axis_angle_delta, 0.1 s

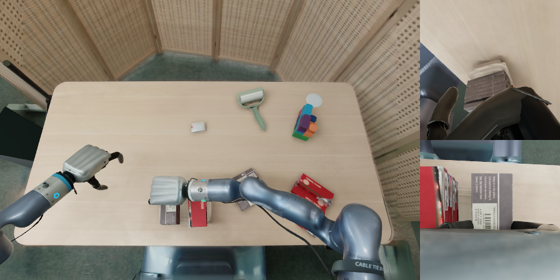R 296 106 149, -34 4 -94, -4 100 6, 43, tips -18 95 117, -37 131 137, -41 83 88, -49 72 69, -62 80 53. L 371 276 211, -19 -43 -88, 92 -39 -1, 76, tips 17 77 131, 31 139 140, 31 77 82, 45 70 68, 61 81 61. Camera 223 -27 897, 36 1 -93, 2 -100 0

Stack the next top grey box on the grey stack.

right position: -0.2 0.1 -0.8; rotation: 0.26 0.97 -0.01 0.5; gripper: 2.8; thumb: 0.0 -0.1 0.1; index: 0.0 0.0 0.0; ring: 0.0 0.0 0.0
left position: 0.0 0.0 0.0; gripper: 8.2; thumb: 0.0 0.1 0.0; index: 0.0 -0.1 0.0
